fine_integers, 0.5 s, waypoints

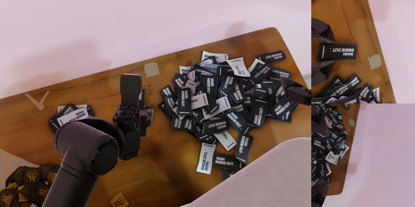R 372 -346 239, 78 20 -60, 25 -97 1, 92. L 455 22 29, 53 -21 -82, -37 -93 0, 38. Camera 154 57 890, 33 -10 -94, -29 -96 0
37158,-34560,23870,-26922,-3510,-13555,9240,45496,2214,2941,28474,-5443,8830,3828

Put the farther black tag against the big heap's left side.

37158,-34560,23870,-26922,-3510,-13555,9240,43915,86,1725,28336,-6029,8677,2202
